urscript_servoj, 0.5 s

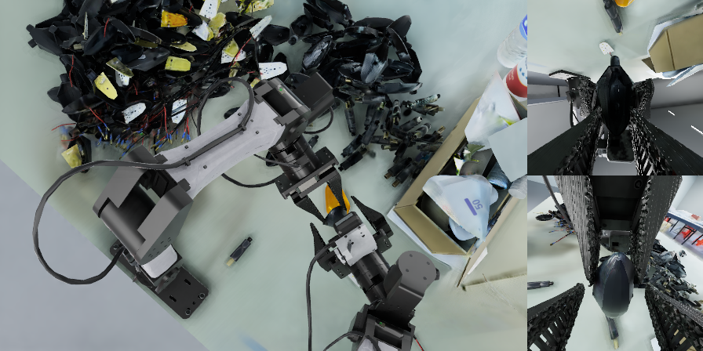R joints 17 76 26 19 -48 -37, 273 12 129, 35 87 -35, 93 -29 21, 82. L joints -7 98 72 -69 59 -72, 268 23 166, -15 -84 -52, 94 -29 19, 37. Camera 77 6 1052, 18 15 -97, 65 -76 0
servoj([0.2930, 1.3209, 0.4540, 0.3382, -0.8331, -0.6383]) # right
rq_move(31) # right
servoj([-0.1176, 1.7031, 1.2513, -1.1963, 1.0255, -1.2484]) # left
rq_move(154) # left

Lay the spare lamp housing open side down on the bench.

servoj([0.2893, 1.3289, 0.4577, 0.3355, -0.8429, -0.6470]) # right
rq_move(78) # right
servoj([-0.1176, 1.7031, 1.2522, -1.1963, 1.0255, -1.2484]) # left
rq_move(184) # left
